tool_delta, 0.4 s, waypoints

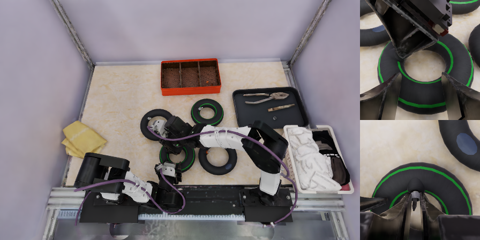R -82 917 356, -62 78 14, 38 14 91, 12. L -65 917 296, 21 10 97, 98 0 -21, 57. Camera 979, -3 88 48, 100 4 0

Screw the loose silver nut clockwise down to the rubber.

R500506504501499601488 L471502494493487510499
